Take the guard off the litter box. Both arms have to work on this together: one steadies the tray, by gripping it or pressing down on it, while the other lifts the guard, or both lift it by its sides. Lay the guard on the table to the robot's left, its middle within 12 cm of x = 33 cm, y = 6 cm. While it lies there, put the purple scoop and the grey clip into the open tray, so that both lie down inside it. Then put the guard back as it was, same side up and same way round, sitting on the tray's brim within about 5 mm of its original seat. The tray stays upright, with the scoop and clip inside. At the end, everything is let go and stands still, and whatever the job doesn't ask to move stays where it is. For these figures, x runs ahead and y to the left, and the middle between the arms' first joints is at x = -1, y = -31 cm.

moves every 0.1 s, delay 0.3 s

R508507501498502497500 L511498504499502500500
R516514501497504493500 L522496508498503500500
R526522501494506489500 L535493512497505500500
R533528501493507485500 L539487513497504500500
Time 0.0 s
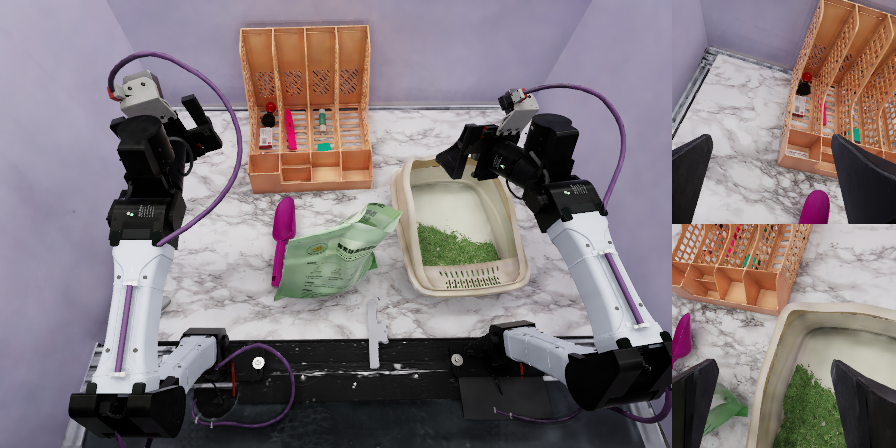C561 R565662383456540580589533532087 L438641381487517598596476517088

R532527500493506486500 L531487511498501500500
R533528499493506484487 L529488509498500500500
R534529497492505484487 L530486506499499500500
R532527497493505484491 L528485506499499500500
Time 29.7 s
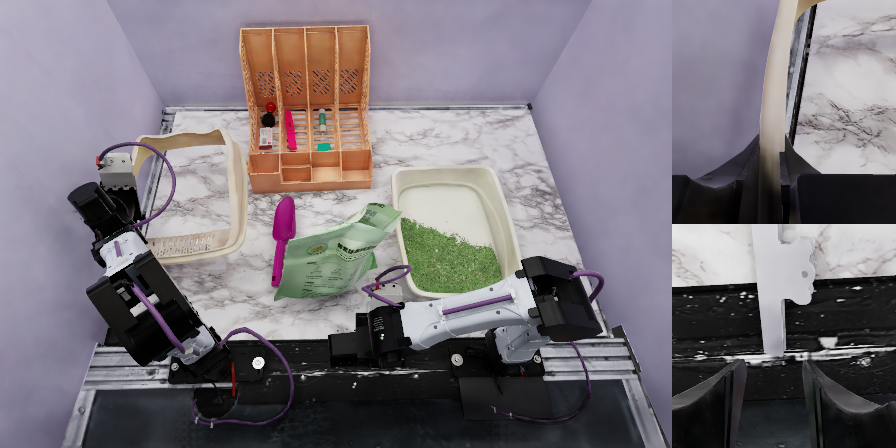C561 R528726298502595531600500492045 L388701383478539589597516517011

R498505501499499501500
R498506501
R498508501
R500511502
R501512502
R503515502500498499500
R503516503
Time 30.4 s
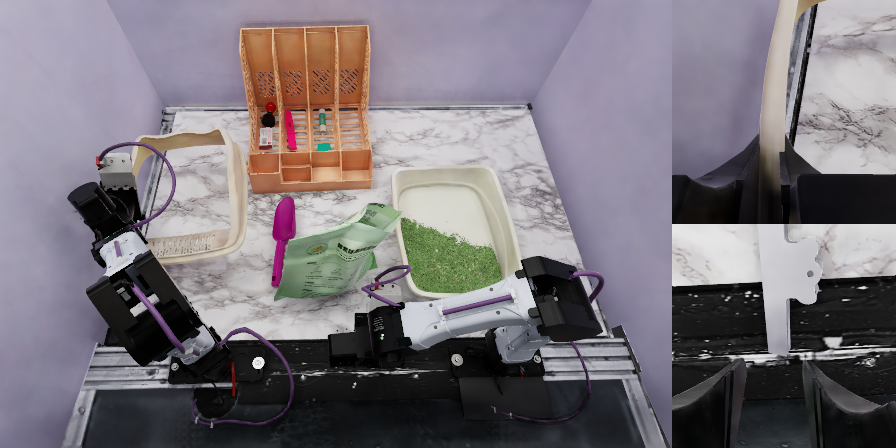C561 R527726298500595531600502492045 L388701383478539589597516517011

R504516503
R504517503
R503517503
R503516504
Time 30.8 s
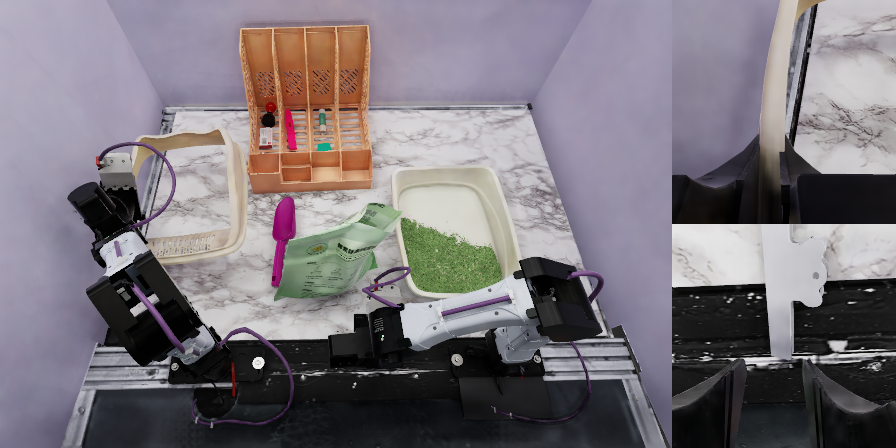C561 R527729298499595531600503493045 L388701383478539589597516517011

R503516504
R504516504
R504516505
R505516505
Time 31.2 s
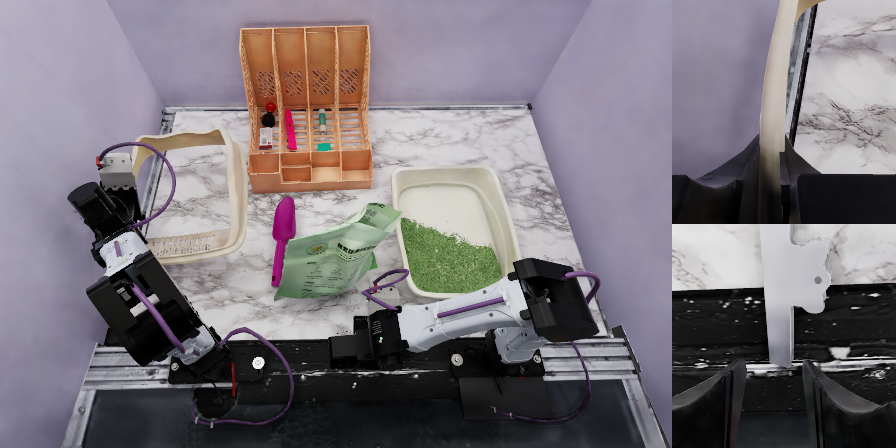C561 R526731298499595531600503493045 L388701383478539589597516517011

R504517505
R504516505
R504516505
R504516505
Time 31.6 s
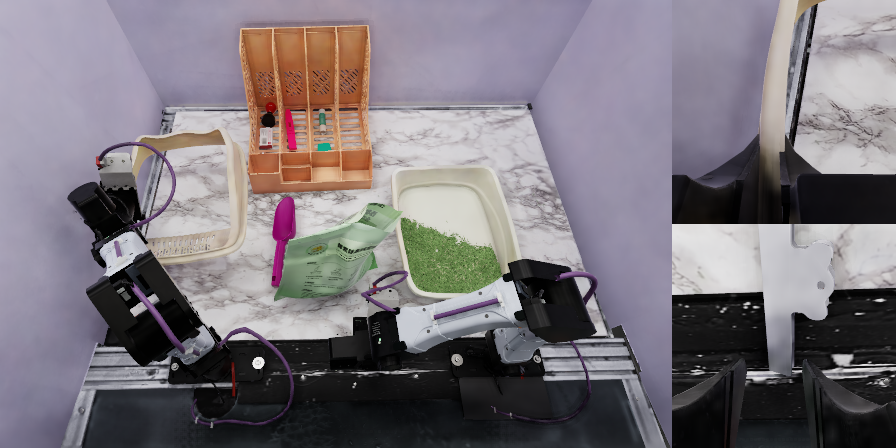C561 R526733298499595531600503494045 L388701383478539589597516517011

R504515504
R504516504
R504516504
R505514504
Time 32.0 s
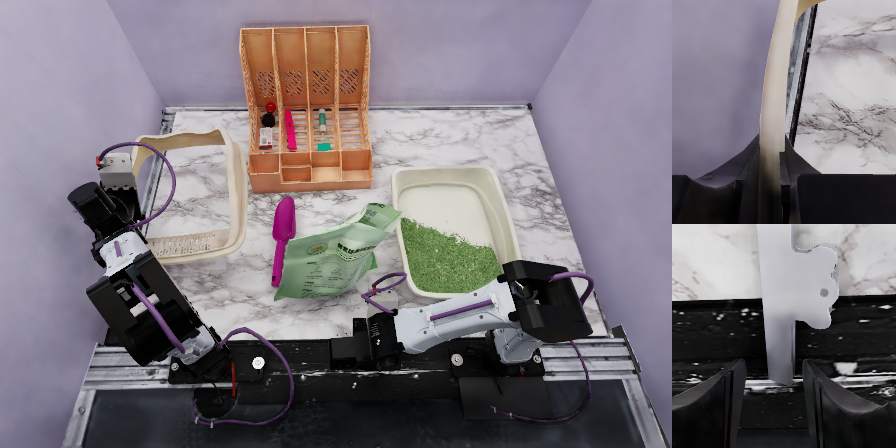C561 R526736298499595531600503494045 L388701383478539589597516517011

R500500500500500500500
R500500500
R500499500
R499499501
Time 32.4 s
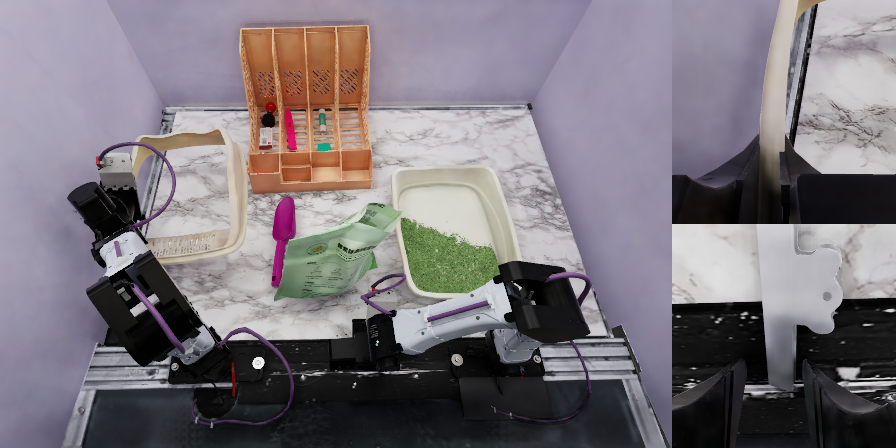C561 R526737298499595531600503494045 L388701383478539589597516517011

R499501501500500501460
R499502501500500501460
R499502501500500501467
R499502501500500501480
R499502501500500500480
R499502501500500501480
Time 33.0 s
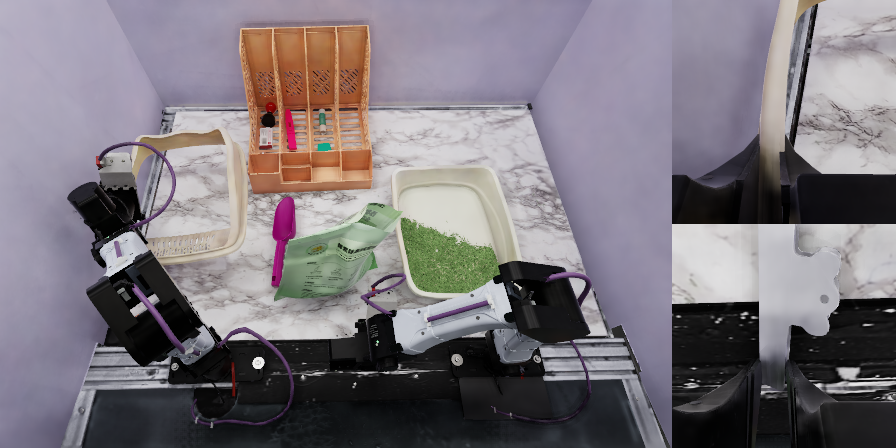C561 R526737298499595531600503494021 L388701383478539589597516517011

R499501501
R499502501
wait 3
R500489500 L498509500500498500490
R499477500 L496517500501496500490
R499462500 L496528500501496500490
R497448500 L496542498501495499490
R499447501 L498549496499496497490
R512449504 L499549496499496497490
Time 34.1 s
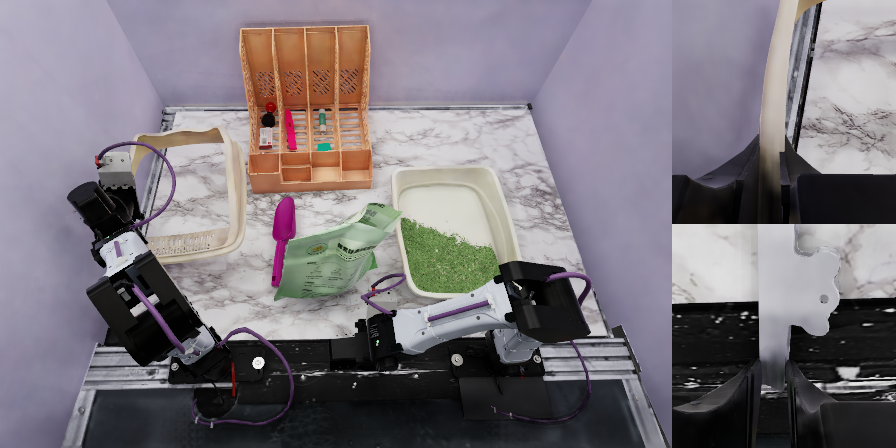C561 R525733298498595531600504494021 L386701383475535590596518520011

R524453508501499496490 L499543498500497499490
R529456509502498496490 L499537499
R534458513503497497490 L501536498
R539462516504496498490 L502534498
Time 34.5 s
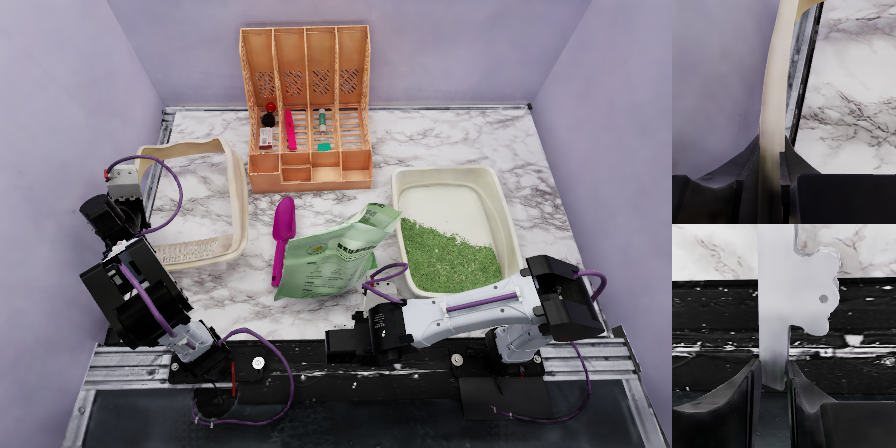C561 R525720299495595531600507494021 L386714383473538589596517522011

R541468518505496497490 L503530498
R547475520506496497490 L504527497
R553483520507495495490 L505524496
R552489519507495494490 L505521495
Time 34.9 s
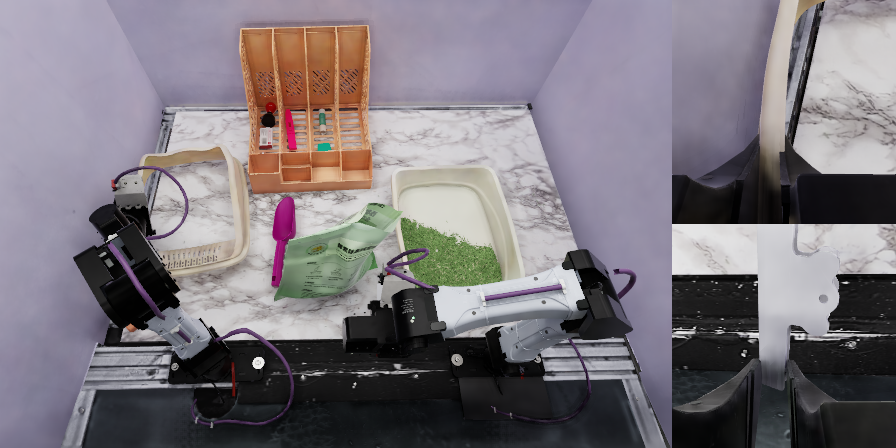C561 R531710301490594531599512496021 L385721383473537589596518522011

R552491519507495494490 L505520495
R552493520507496494490 L506522493499499497490
R548497519507496493490 L507522493498499497490
R549498521506498493490 L507520493498499497490
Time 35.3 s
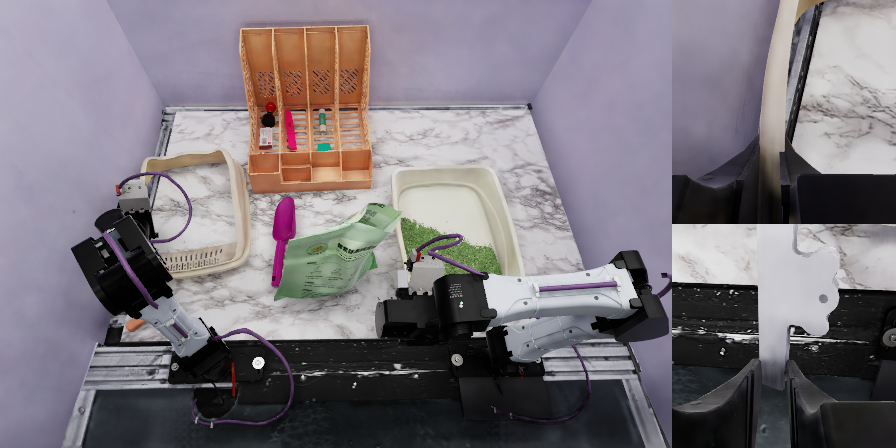C561 R543705305487593535599514499021 L385724384472535589596519522011

R549500523505499492490 L507517493498499497490
R542502521504499491490 L507516493498499497490
R535502522501501490490 L507516492498499496490
R528502524498503488490 L507517492497499496490
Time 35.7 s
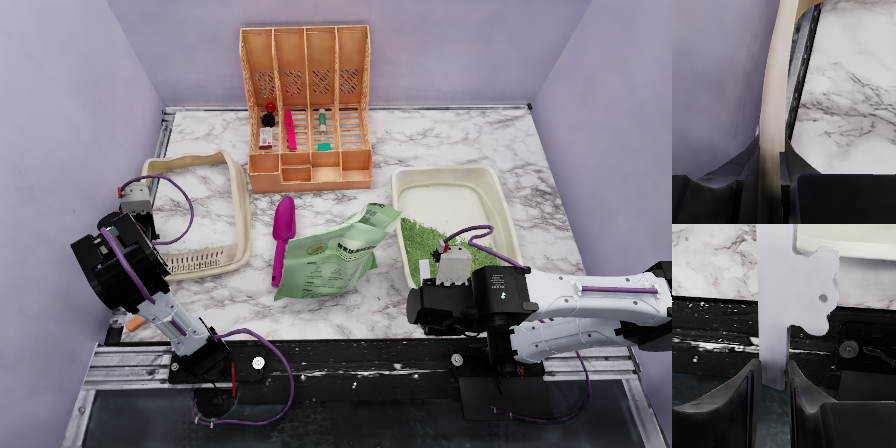C561 R555704311487592538599514499021 L385725384472535590596519523011

R520503530495507489490 L506516493497499496524
R512502530492507491490 L504510496498500498524
R504500533491506495490 L501504498499500499522
R498496538492505499490 L501506497
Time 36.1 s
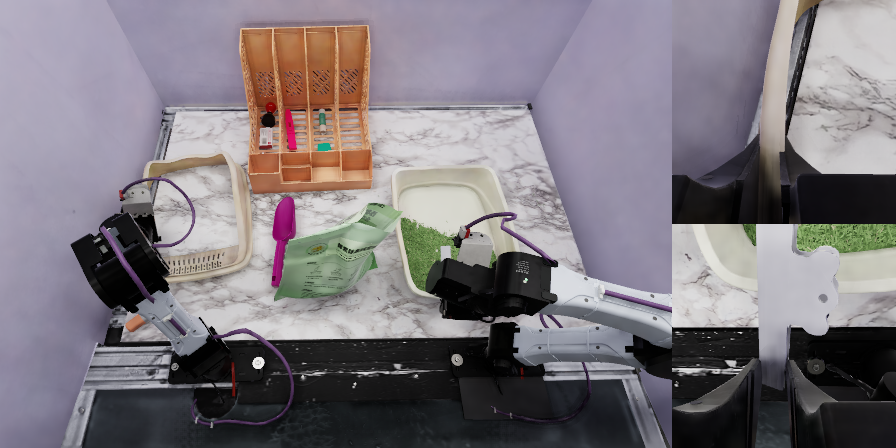C561 R565705320498592540599507489021 L386728382472536589596517523012

R498492544495505503490 L503500495497500499500
R499491547498504505490 L505491494497500499500
R498490537500501505490 L505489494
R501491537501500505490 L507476492
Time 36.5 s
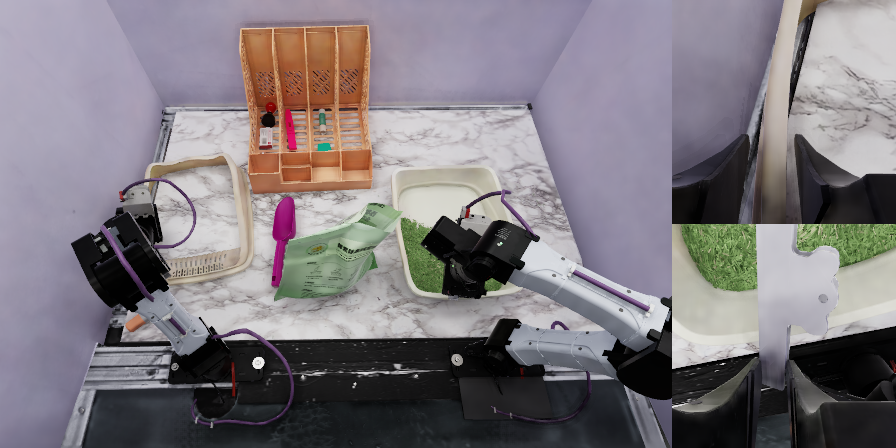C561 R569708332511595528596496474021 L386727382472535589596516523034

R504492539501501504490 L508471490
R505492539502502504490 L509476489497500499500
R509494542502503504490 L511475487496500498500
R511495542503502504490 L512479485495500497500
